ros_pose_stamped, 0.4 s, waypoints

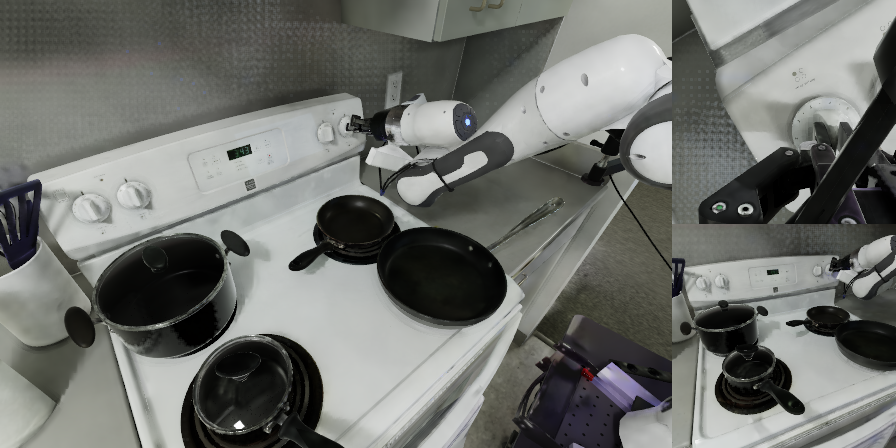R 849 -79 219, 93 -11 -36, 28 85 45, 14. Camera 287 548 589, 54 -54 -64, -71 -71 0
pose: {position: {x: 0.8486, y: -0.0791, z: 0.2187}, orientation: {x: 0.252, y: 0.785, z: 0.106, w: 0.556}}
gripper: {position: 0.0138}

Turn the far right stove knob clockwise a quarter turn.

pose: {position: {x: 0.8486, y: -0.0824, z: 0.2186}, orientation: {x: 0.585, y: 0.581, z: 0.348, w: 0.446}}
gripper: {position: 0.0002}
